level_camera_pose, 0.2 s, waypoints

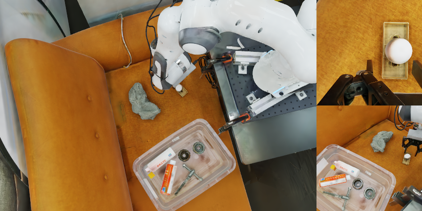R 102 1461 425, 28 93 -22, -73 7 -68, 58. Camera 1499, 0 98 21, 100 0 0
R525865356528593478427507432058

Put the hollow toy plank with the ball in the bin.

R525868355526594477426504433059
